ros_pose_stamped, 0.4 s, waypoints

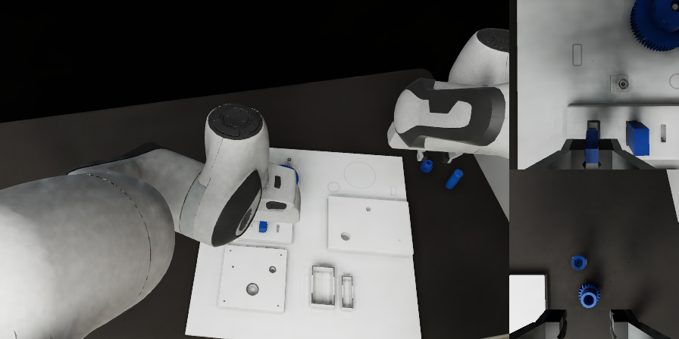R 553 -419 52, -2 1 -100, -26 -96 0, 32. L 490 -31 44, -1 0 -100, -27 -96 0, 8. Camera 143 7 765, 53 -9 -85, -18 -98 0
right_pose: {position: {x: 0.5527, y: -0.4192, z: 0.0520}, orientation: {x: -0.991, y: 0.133, z: 0.013, w: 0.002}}
right_gripper: {position: 0.0318}
left_pose: {position: {x: 0.4901, y: -0.0315, z: 0.0436}, orientation: {x: -0.991, y: 0.136, z: 0.004, w: 0.000}}
left_gripper: {position: 0.0084}

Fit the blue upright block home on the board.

right_pose: {position: {x: 0.5574, y: -0.4197, z: 0.0369}, orientation: {x: -0.991, y: 0.137, z: -0.001, w: 0.001}}
right_gripper: {position: 0.0330}
left_pose: {position: {x: 0.4925, y: -0.0330, z: 0.0392}, orientation: {x: -0.991, y: 0.135, z: 0.002, w: -0.002}}
left_gripper: {position: 0.0000}
